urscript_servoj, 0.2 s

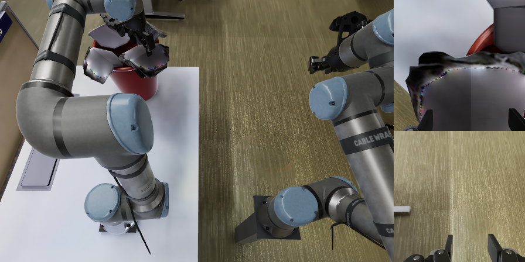R joints -73 -54 -112 -78 81 16, 377 -372 1197, 47 -1 -88, -2 -100 1, 44. L joints -84 -97 -83 -91 90 229, 550 228 1106, -1 0 -100, 68 73 -1, 87. Camera -161 9 1763, 48 0 -88, 2 -100 1
servoj([-1.2733, -0.9449, -1.9502, -1.3549, 1.4182, 0.2753]) # right
rq_move(127) # right
servoj([-1.4672, -1.6854, -1.4402, -1.5929, 1.5691, 3.9906]) # left
rq_move(2) # left

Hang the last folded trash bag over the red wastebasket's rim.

rq_move(125) # right
servoj([-1.4749, -1.6746, -1.4987, -1.5433, 1.5689, 3.9838]) # left
rq_move(0) # left
